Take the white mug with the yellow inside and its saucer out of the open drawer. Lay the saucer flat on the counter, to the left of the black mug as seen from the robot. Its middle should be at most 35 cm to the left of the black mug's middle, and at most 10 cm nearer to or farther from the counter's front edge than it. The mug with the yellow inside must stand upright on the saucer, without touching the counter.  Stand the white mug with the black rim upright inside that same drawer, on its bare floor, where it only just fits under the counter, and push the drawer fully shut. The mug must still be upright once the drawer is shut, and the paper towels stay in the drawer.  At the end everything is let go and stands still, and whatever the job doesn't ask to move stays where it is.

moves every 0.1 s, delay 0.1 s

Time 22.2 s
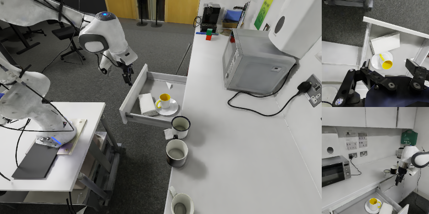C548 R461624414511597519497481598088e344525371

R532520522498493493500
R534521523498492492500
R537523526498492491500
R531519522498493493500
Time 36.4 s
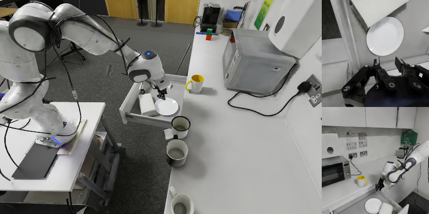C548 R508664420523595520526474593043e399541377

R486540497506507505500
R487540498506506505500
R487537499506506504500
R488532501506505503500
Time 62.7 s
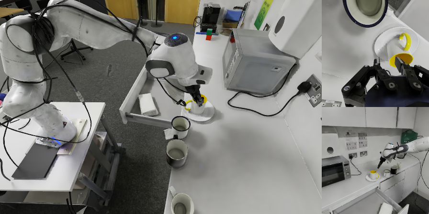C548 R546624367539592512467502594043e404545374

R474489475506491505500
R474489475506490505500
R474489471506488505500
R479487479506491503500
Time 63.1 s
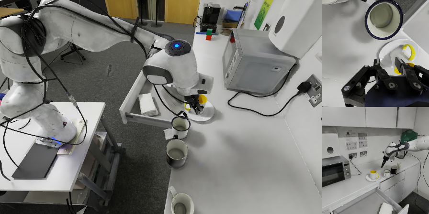C548 R540625355531593517457498590043e404544369

R481492478506491503500
R482496480506491503500
R483499481505491504500
R486499481505492503500
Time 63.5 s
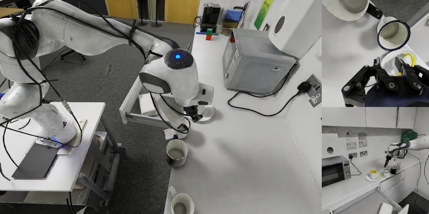C548 R535626346527594521451495587043e404544365

R491503488504494502500
R495505496504496501500
R498506502504497501500
R499505505504498501500
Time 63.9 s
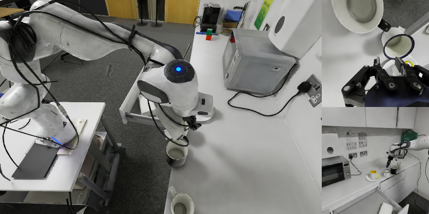C548 R532629340524594523446493584043e405545362

R499502504504498500500
R499500503504499500500
R499499502504499500500
R499499502503499500500
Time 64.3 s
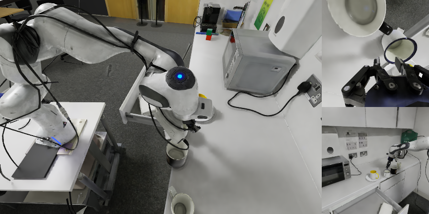C548 R532634340522594524445491583043e406546362

R499498503503499499500
R500495504503500499500
R500493505503500499500
R500491504503500499500
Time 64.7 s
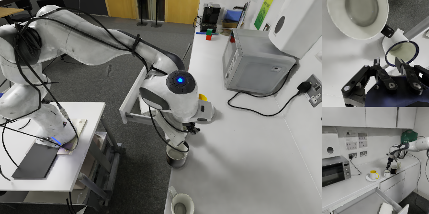C548 R532635340521595525444491582043e407546362

R500491504503500499500
R500491504503500499500
R500491504
R499492503
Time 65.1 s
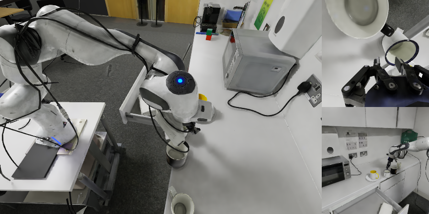C548 R532634340522594526444491582043e407546362

R497494503
R496496502
R497497501
R497499501
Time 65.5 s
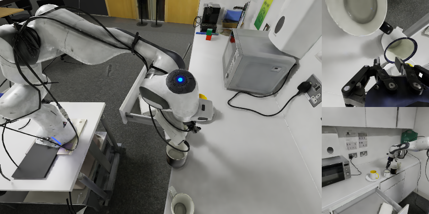C548 R532633341522594527444490582043e406546361

R498500500
hold
hold
hold
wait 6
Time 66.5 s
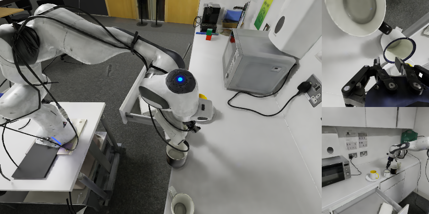C548 R532633341522594527444489582043e406546361

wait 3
R500508499
R500514499
R501515499
R503517498
R506517498
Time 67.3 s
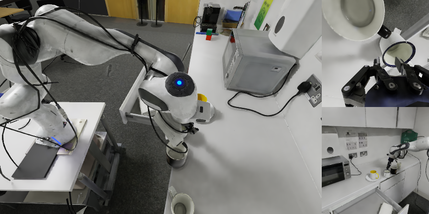C548 R530636341520594528443488582043e406546361

R508517497
R509516497
R510516497
R510515497499502498500
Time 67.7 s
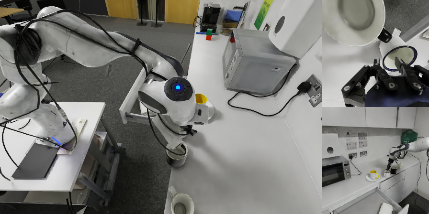C548 R529639341520594528443488581043e407546361

R510515497499502498500
R510512497
R510510497
R510507497499501497460
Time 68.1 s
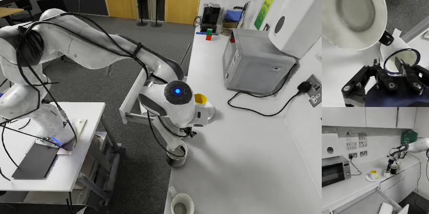C548 R529642341520594528444487582043e407547361

R510506497499501497460
R510506497499501497460
R509506498499501498470
R508505498499500498480
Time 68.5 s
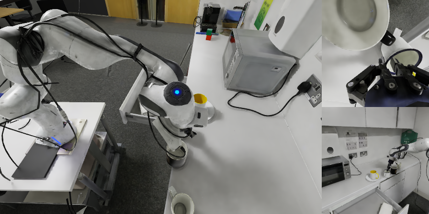C548 R530642340522594528444489582011e408547361

R506504499499500499490
R504504499500500500491
R504504499500500500492
R504504499500500500492
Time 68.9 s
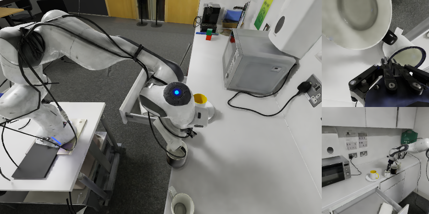C548 R531642340522593528444489582009e408547361

R504504499
R503504499
R503504499
R502504499
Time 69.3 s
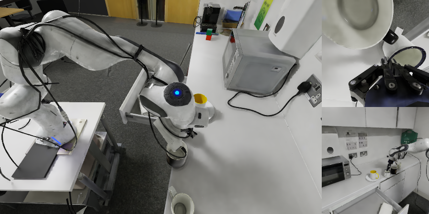C548 R531642340523593528444489582009e408548361

R501504499
R501504499
R500504499
R500504499
R500494502
R501483504
R499461511
R496439518499501501492
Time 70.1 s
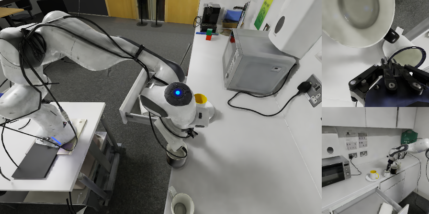C548 R532642340523593528444490582009e408548361

R484437527500503501492
R470441534500505503492
R458452536500507504492
R457467527501506505492
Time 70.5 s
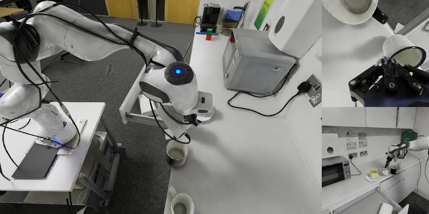C548 R533627349526593527445492583009e403543364

R453479526501507504492
R450487526500508503492
R447491529499509503492
R453491526499508502492
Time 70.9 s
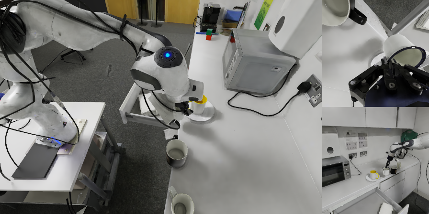C548 R526625356525593526448490585009e396538366

R456494530500508502492
R459497532500509501492
R460501536500510501492
R466500530500509501492
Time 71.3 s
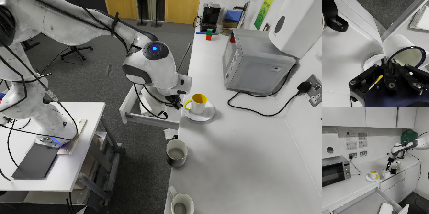C548 R518627367526593524454490588009e388533368

R471503532500509501492
R476506533500509501492
R479511536500510501492
R481507529500508501492
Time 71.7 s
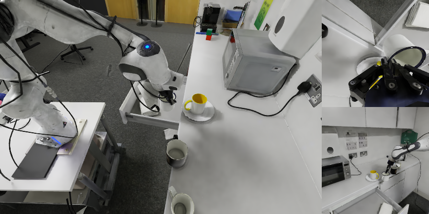C548 R515631376527594523459490590009e385532370

R485510530500508500492
R490512529500508500492
R494516532500509500492
R496513526500508501492
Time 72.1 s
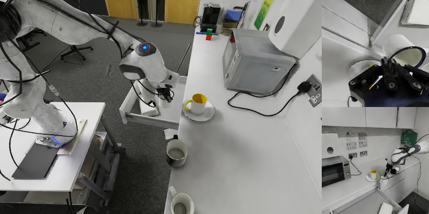C548 R513637386529593522463490593009e385532372

R499516527500508501492
R501518527500508501492
R503521530500509501492
R503516525500508500492
